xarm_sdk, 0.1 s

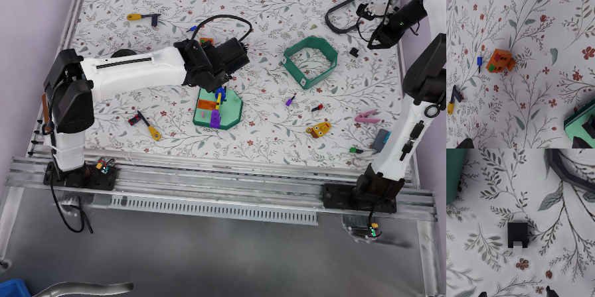R 480 -444 90, 14 19 -97, 84 -54 2, 42. L 325 51 136, 67 6 -74, -62 -50 -60, 71. Camera -154 -21 854, 31 2 -95, 8 -100 1
right.set_servo_cartesian([479.5, -444.1, 89.9, 178.9, -13.4, 57.8])
right.set_gripper_position(386)
left.set_servo_cartesian([324.8, 51.1, 135.7, -141.0, -17.6, -64.8])
left.set_gripper_position(651)

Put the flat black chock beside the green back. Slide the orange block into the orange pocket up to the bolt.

right.set_servo_cartesian([480.4, -443.3, 83.0, 180.4, -14.8, 57.3])
right.set_gripper_position(389)
left.set_servo_cartesian([347.8, 52.2, 143.6, -148.6, -30.9, -50.6])
left.set_gripper_position(654)
